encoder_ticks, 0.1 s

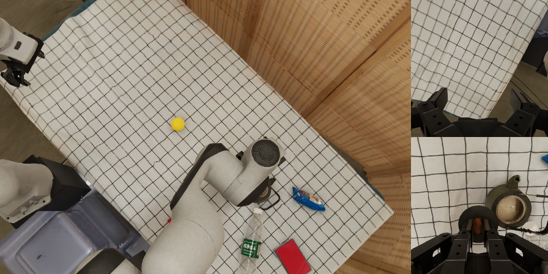R joints -13 18 14 -121 -8 137 -35, 573 -251 129, -2 -2 -100, -7 -100 2, 13. L joints 16 -41 10 -153 6 112 40, 293 398 307, -1 -1 -100, -90 -44 1, 85. Camera 382 -243 1255, 15 15 -98, 73 -68 0
1901,2254,2204,672,1956,3611,1651,13,2234,1579,2157,303,2121,3321,2503,85

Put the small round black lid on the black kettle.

1868,2240,2200,650,1978,3632,1594,0,2234,1579,2157,303,2121,3321,2503,85
